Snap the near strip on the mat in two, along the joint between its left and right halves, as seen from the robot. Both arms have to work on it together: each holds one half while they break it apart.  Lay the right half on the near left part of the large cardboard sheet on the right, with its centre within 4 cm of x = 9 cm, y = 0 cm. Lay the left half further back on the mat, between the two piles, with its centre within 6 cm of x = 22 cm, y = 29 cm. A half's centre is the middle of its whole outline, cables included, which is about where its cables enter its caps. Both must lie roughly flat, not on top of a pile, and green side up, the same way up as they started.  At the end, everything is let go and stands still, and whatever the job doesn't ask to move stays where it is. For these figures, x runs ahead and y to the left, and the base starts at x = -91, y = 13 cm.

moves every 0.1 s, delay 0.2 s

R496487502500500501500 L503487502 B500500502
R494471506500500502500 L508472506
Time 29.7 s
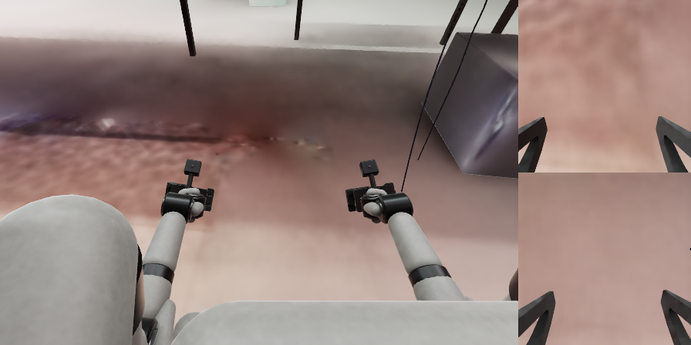C545 R585659382513568572598479502089e574604266 L447659383490568573598520495089e455603267

R492462509500500503495 L509464508501500499500
R492461510500500503495 L509463508
R492462510500500503495 L509463508500501499500
R492463509500500503500 L509463508
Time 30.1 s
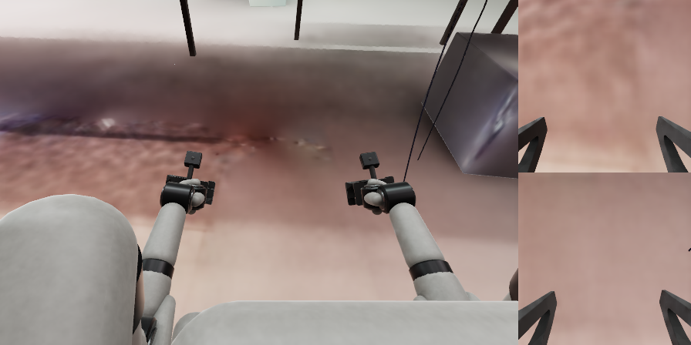C545 R582649382511571570598482502084e575603267 L449649384490569572598519496089e454603267

R491462509500499503495 L509463508e505497510
R490461509500499503500 L511463508500500499500e507497511
R490461509499500503495e493494516 L512464507500500498495
R490461509499500503500e492493517 L511460509501501498495
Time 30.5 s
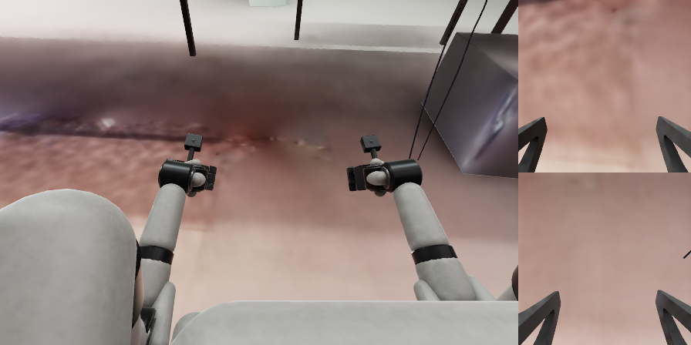C545 R578637384509573568599485504078e575601271 L452637385491571570598518495089e454601271

R490460509500500504500 L511461509500501498500
R491460508499500504500 L511463508
R491460508499500504494 L512461508500501499500
R490459509499500504494 L512461507
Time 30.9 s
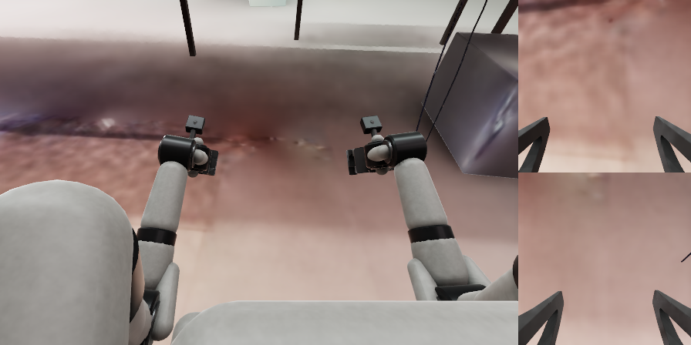C545 R575626386507576565599488504075e573599276 L455625387491572569598517494085e455599275

R490459508499500504495 L512460507500500499500
R490460507499500504500 L512461506500500498500
R490460506499500504495 L511461506500500498500
R489460506499500504500 L511461506500501499500
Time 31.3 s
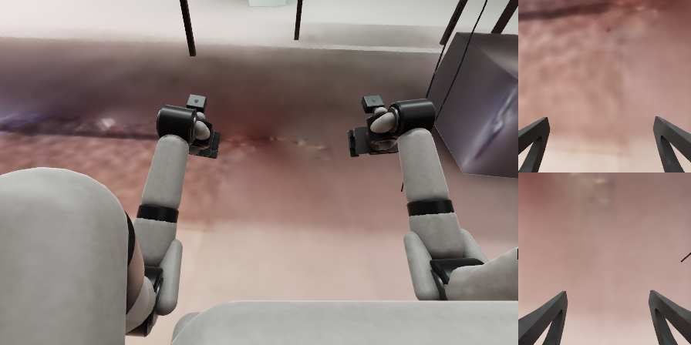C545 R572613387504579561600492504068e572593284 L458612389492574567599516494085e456594282

R492461506498501503495 L510461506500500499495
R496464506499500503500 L510460506500500499495
R501473503498501501500 L507472503
R499472502498501501500 L506470503499500500500
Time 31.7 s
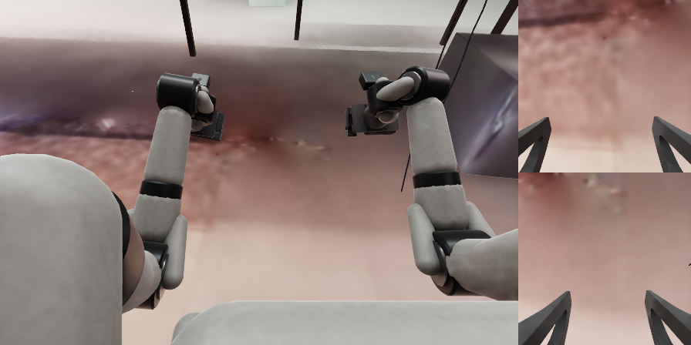C545 R565601389498580560600499506061e572587291 L461601390493576565599515493081e458590288

R499478501498502501500 L504479502
R494471501498501502500 L507473502
R493466503500499504494 L509466502499500499500
R495472501497501502494 L508473502
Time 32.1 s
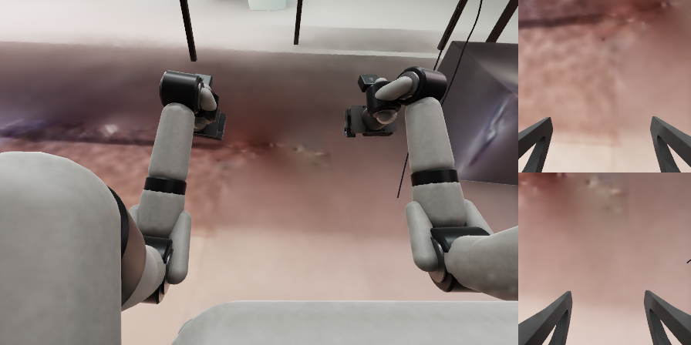C545 R565603389497582557600500505060e571586292 L462602391493577563599514494080e459589290

R496470503499501502500 L508471503
R496476501497502502500 L505478501
R495472502499501503500 L508474501499501499500
R498478500498502501500 L506482500
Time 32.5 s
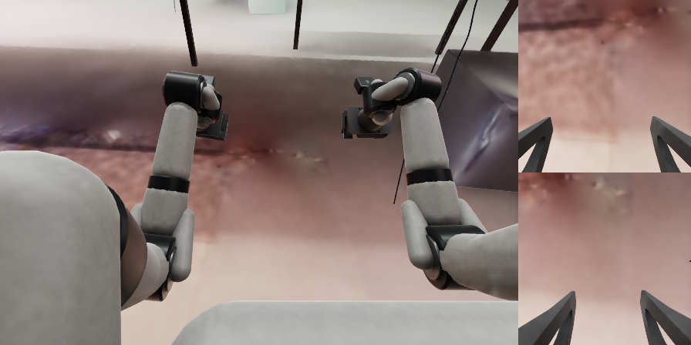C545 R562605390494583555600503505054e570586292 L464603391493578562599513494080e460589290

R496471500497502502500 L508474502
R493467502499499504495 L510466501499500500500
R496472500497501503495 L508473501
R497471501499501502500 L508472501499500499500
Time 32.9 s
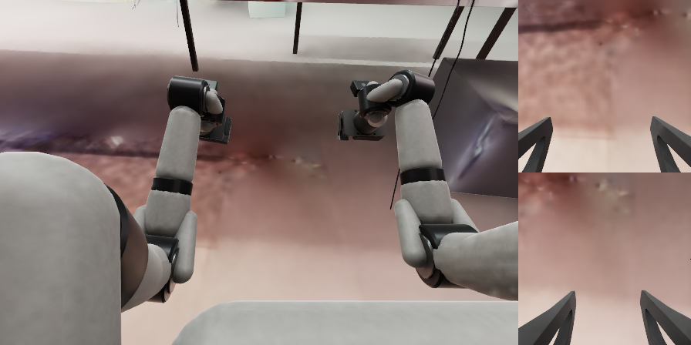C545 R560608390491584553600507505052e567586293 L467606391494579561599512493080e462589290

R498477500497503501500 L505479501
R495472501499501503500 L506473501500500500495
R497478499498502502500 L504480500500500500495
R496473500499501503500 L508474500499500500500
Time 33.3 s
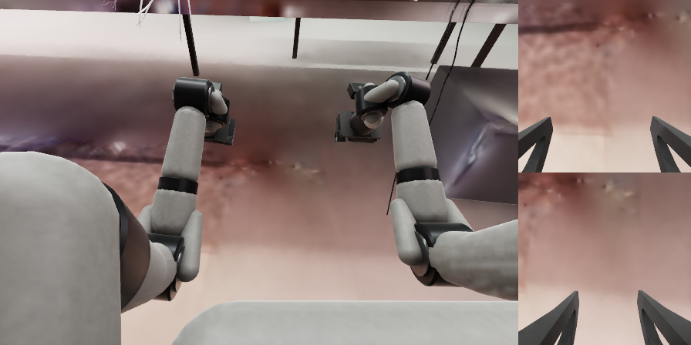C545 R558610390491585551600509504049e566586293 L468609391495580559599511493079e463590290

R496480499498501502500 L506482500
R496474501499501503494 L508473501
R497480500498501502494 L505480500
R496474500499501503500 L507474500500500499500
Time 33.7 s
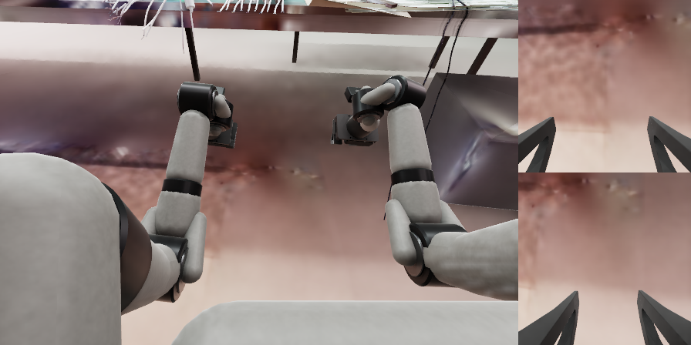C545 R556612389488586549599512503046e564587293 L470611391495581558599511493075e465590290

R496479499499501502500 L505482499
R495473500500501503500 L507474500499500499500
R497479499499501502500 L504482499e509478499
R497474500499501503500 L507474500e511475500
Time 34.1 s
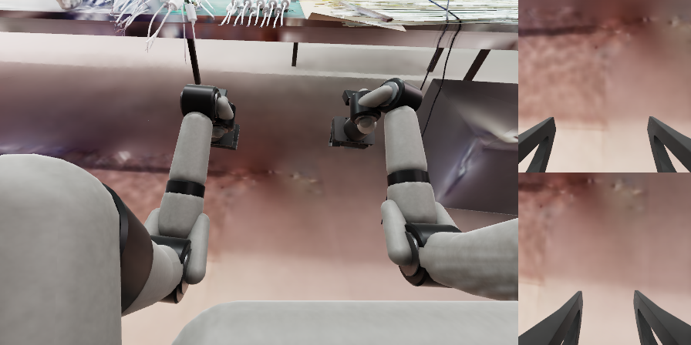C545 R554614389486587548599515502043e562587294 L471613390496582557599510493075e466590290

R497480499498501502500 L509482499
R495475500500501503494 L511474499
R496480499499501502494 L507481499
R496474500500501503500 L509474500500501499500
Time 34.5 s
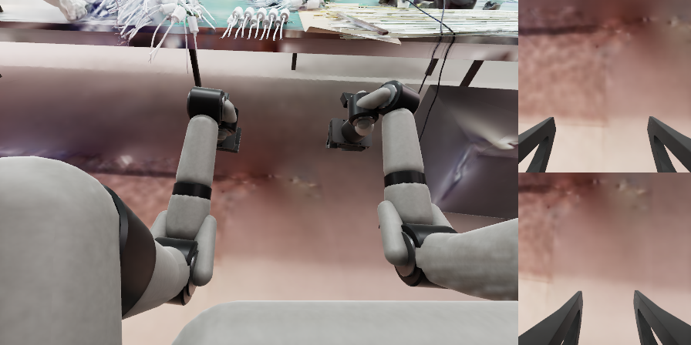C545 R552616388484587547598517502041e561588293 L472615390495583556599511493075e468591290

R498478500499502502500 L506481499
R496473498499502503500 L507473499500500499500
R493469499501501504500 L509468498
R496474498499501502500 L507474499
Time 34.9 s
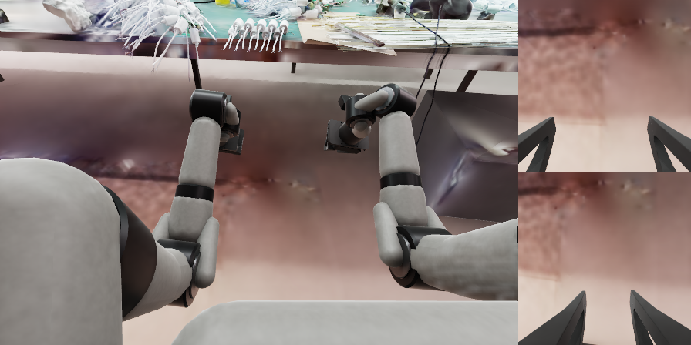C545 R550617388482587546598520501037e559588293 L474616389496583556599509493075e469592289

R495470499500501503500 L508471499500500499500
R497477499499501502500 L505481498
R496473498499502503500 L507473499
R494468498502501504500 L507468497
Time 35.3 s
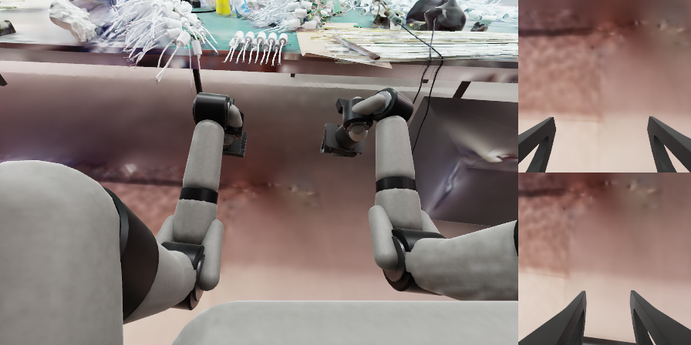C545 R548619387479587545597523500037e557589292 L476618388497584555599508493075e471593289

R496473497500502502500 L507474498
R495470497499502502500 L508471499501500499500
R492466498502501504500 L507468496
R496473497500501503500 L507473498
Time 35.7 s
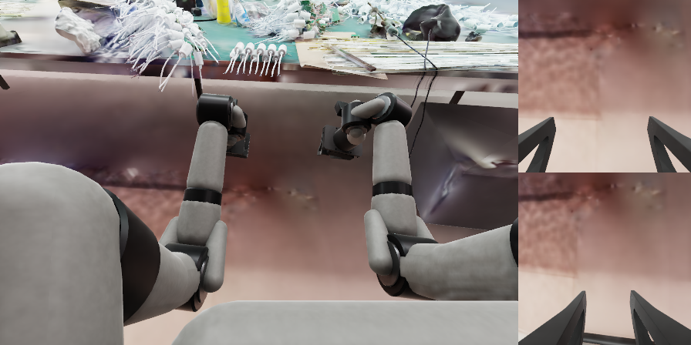C545 R546620386477586546596527499037e555591291 L478618387497584554599508493075e472593288

R495470497499501503500 L507470498501500499500
R493467497502501504500 L508468495
R495473497500502503500 L507473498
R495470497499502502500 L508470499501500499500
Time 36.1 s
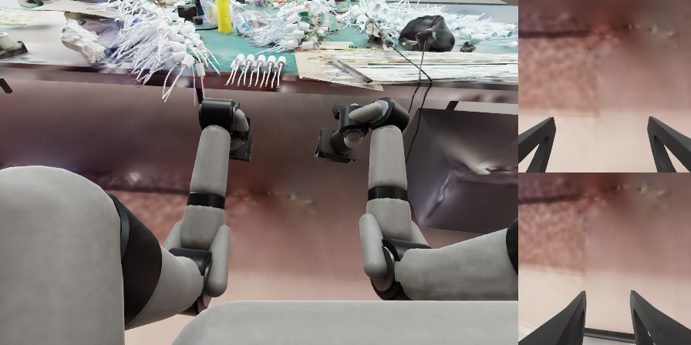C545 R543621384474584547595531498037e552593289 L480619386498584554600506493075e474595287

R493467497502501503500 L507468495
R496473496500501502500 L506474497
R495471496499501503500 L508471498501500499500
R492467496502501504500 L507468494
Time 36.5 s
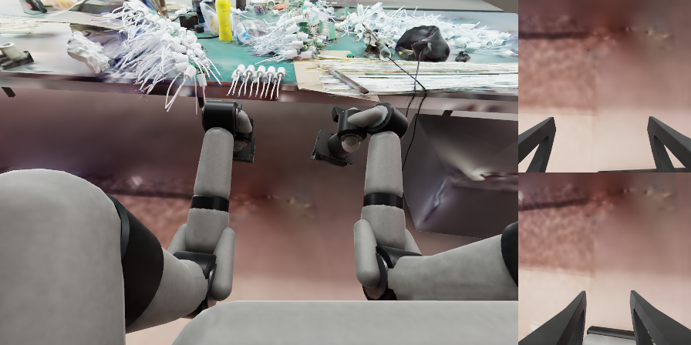C545 R541621383472583547594533497037e550594287 L482620385499584554600506493075e476595286

R495473497500501503500 L506474497
R494470497500501503500 L508470498502500498500
R492466495500501503500 L507469494
R491462495504501504500 L509461494
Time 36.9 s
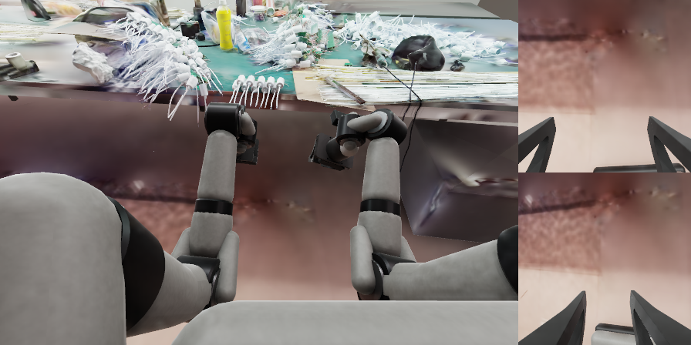C545 R539622381469582548593537496037e548596285 L484621383500585553600504493075e477596285

R493471496500501502500 L508470497
R494470496499501503500 L508471497
R492465495500501504500 L507468494500500499500
R491462494503501504500 L509461493
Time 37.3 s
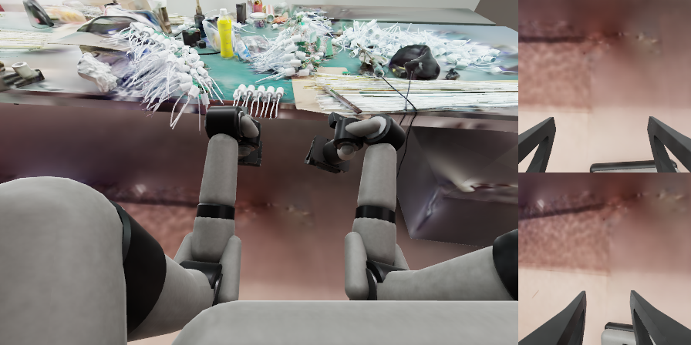C545 R536622379466580549591541496037e545598282 L487621381501584554600503493075e478597283

R493470496500500502500 L508470497
R494470495499501502500 L506472496501500498500
R493465494500501503500 L505469493
R491460493501501504500 L509461493
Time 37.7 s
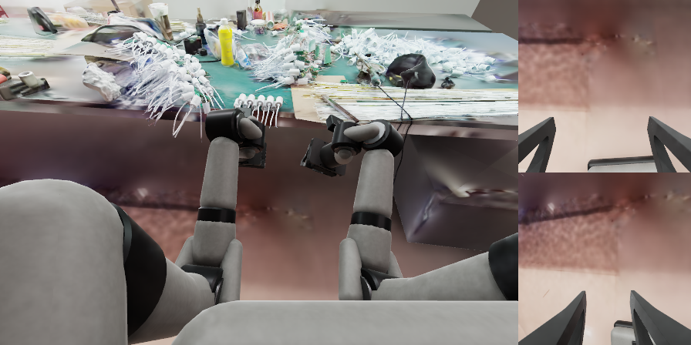C545 R533623376464579550590544495037e542599280 L489621379502584554600502493075e479599282

R490459494503501504500 L511458495503500498500
R495471495499501503500 L507472496500499499500
R495471495499501503500 L505473494
R497479497 L505480496
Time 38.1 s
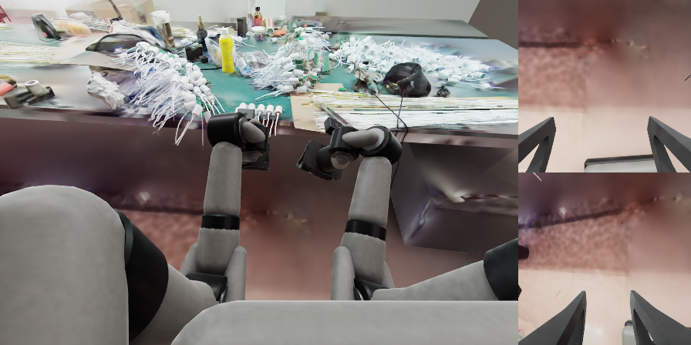C545 R529621374461575552587549496037e539601277 L492620377503583555600500494075e480600280

R500487499 L504485498
R500492501 L501493500
R499495501 L500497500
R499496501 L500498500
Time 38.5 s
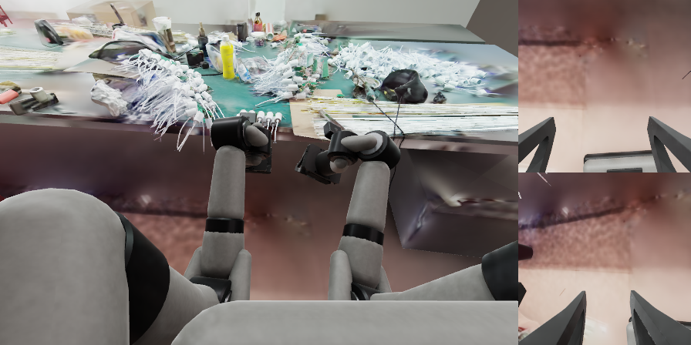C545 R529623372461576552587549494037e538601276 L493621376503584554600500494075e482600279

R499496501 L500498500
R500496501 L501498500
R500496501 L501498500
R500497501 L501498500
R500498501
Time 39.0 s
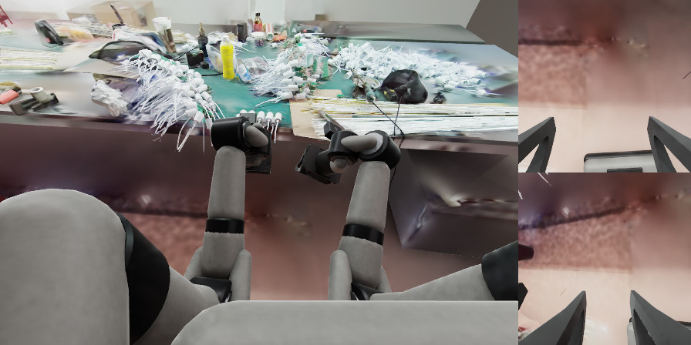C545 R529623372460576552587549494037e537601276 L493621375503584554600501494075e482600279

L500498500
L500498500
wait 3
B505501500
B510503499
B514504498
B518505498
B518505498
B519505498
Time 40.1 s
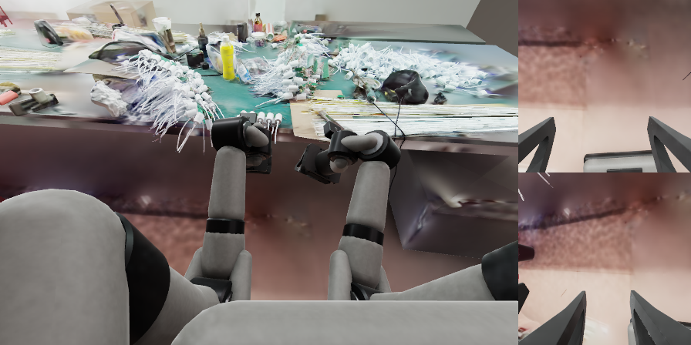C545 R529623372460576552587550494037e537601276 L493621375503584555600501494075e482601278

B519505498
B519505498
B519505498
B518505498
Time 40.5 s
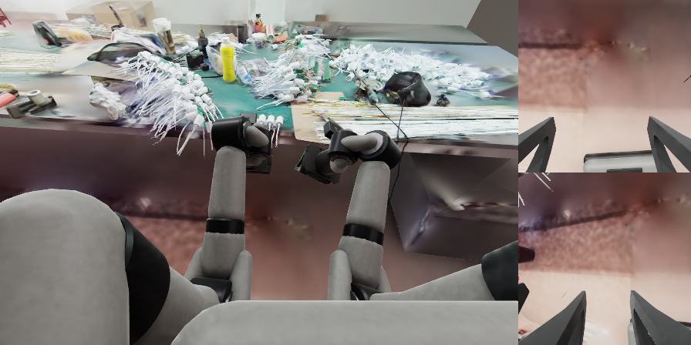C545 R529623372460576552587550494037e537601276 L493621375503584555600501494075e482601278

B518505498
B518505498
B519505498
B519505498
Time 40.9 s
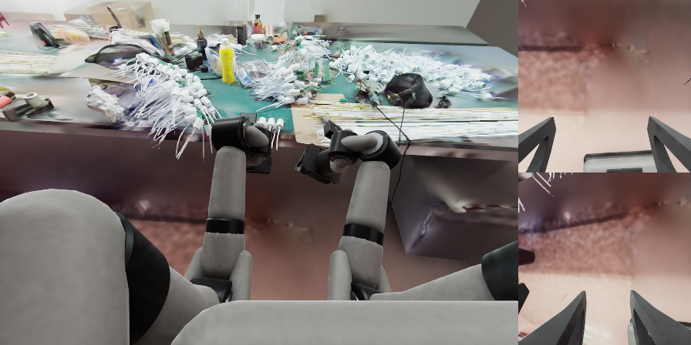C545 R529623372460576552587550494037e537601276 L493621375503584555600501494075e482601278

B519505498
B519505497
B518505497
B518506498
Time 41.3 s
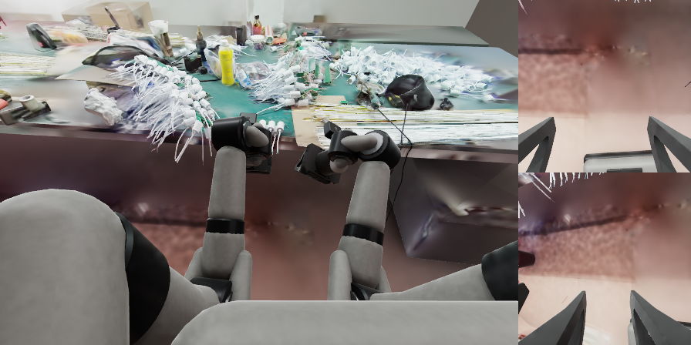C545 R529623372460576552587550494037e537601276 L493621375503584555600501494075e482601278

B518506498
B518506498
B519505498
B519505498
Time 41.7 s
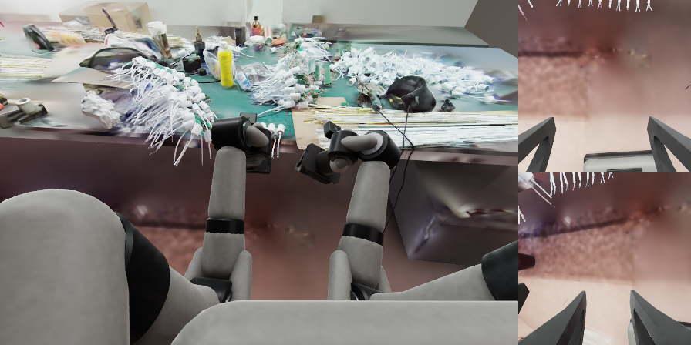C545 R529623373460576552587550494037e537601276 L493621375503584555600501494075e482601278

B519505498
B519505497
B519505497
B518505498
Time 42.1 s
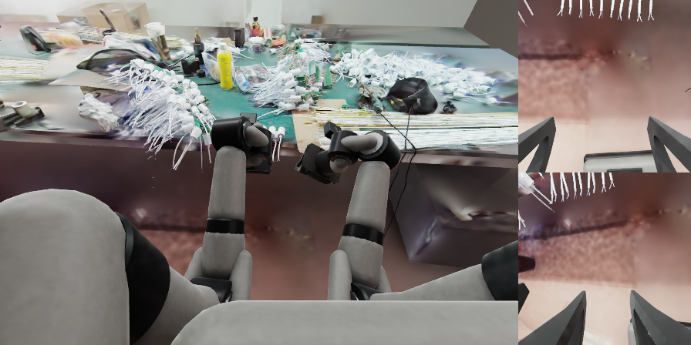C545 R529623373460576552587550494037e537601276 L493621375503584555600501494075e482601278

B518505498
B518505498
B518505498
B519505498
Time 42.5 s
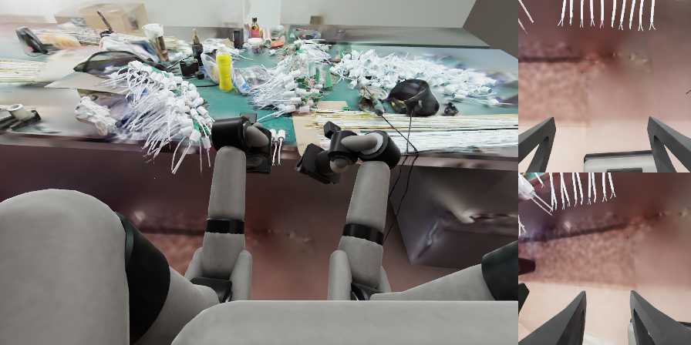C545 R529623373460576552587550494037e537601276 L493621375503584555600501494075e482601278

B519505498
B519505497
B519505497
B519506498
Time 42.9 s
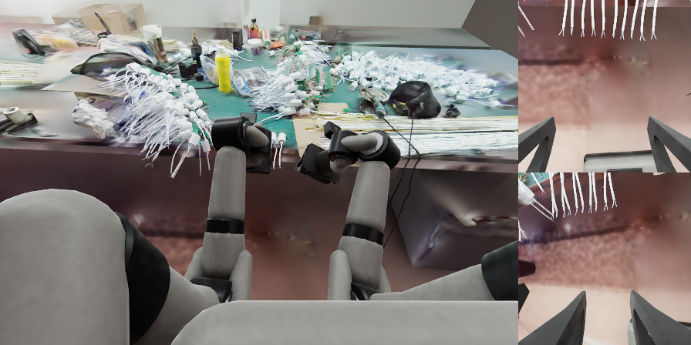C545 R529623373460576552587550494037e537601276 L493621375503584555600501494075e482601278

B518506498
B518506498
B518505498
B518505498
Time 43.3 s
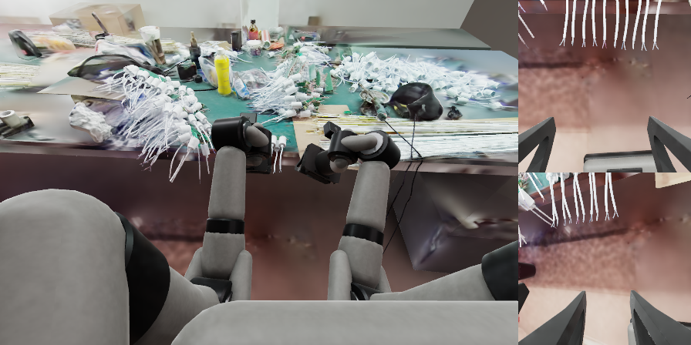C545 R529623373460576552587550494037e537601276 L493621375503584555600501494075e482601278

B519505498
B519505497
B519505497
B519505498
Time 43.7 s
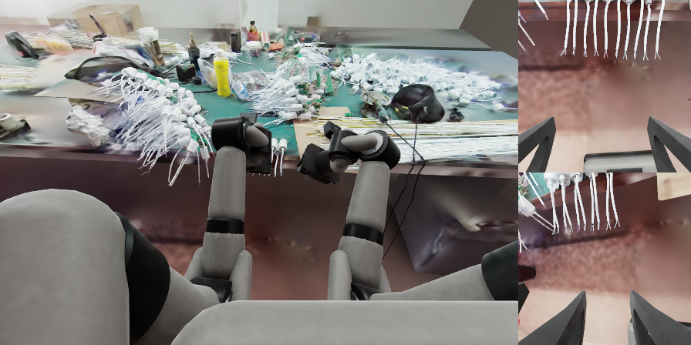C545 R529623373460576552587550494037e537601276 L493621375503584555600501494075e482601278

B518505498
B518505498
B518505498
B519505498
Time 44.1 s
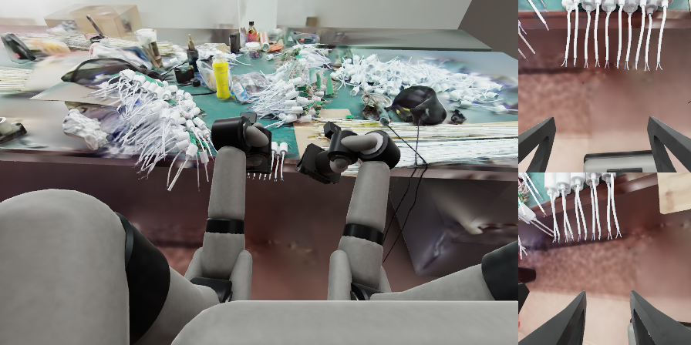C545 R529623373460576552587550494037e537601276 L493621375503584555600501494075e482601278

B519505498
B519506497
B519506497
B518506498
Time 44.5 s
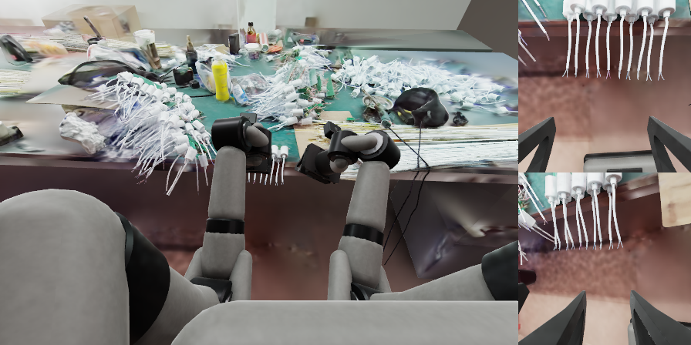C545 R529623373460576552587550494037e537601276 L493621375503584555600501494075e482601278

B518505498
B518505498
B518505498
B519505498
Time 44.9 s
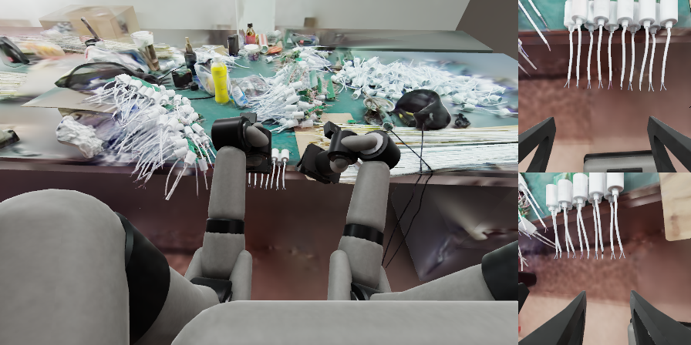C545 R529623373460576552587550494037e537601276 L493621375503584555600501494075e482601278

B519505497
B519505497
B519505498
B518505498
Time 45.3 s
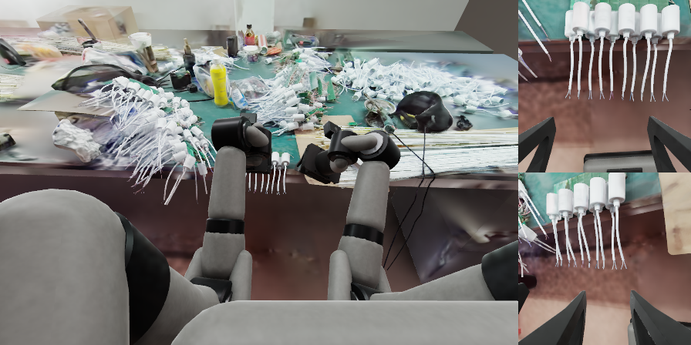C545 R529623373460576552587550494037e537601276 L493621375503584555600501494075e482601278

B518505498
B518505498
B519505497
B519506498
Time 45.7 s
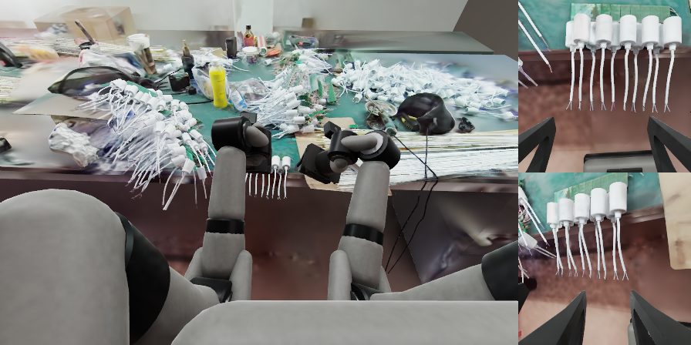C545 R529623373460576552587550494037e537601276 L493621375503584555600501494075e482601278

B519506498
B519506498
B518505498
B518505497
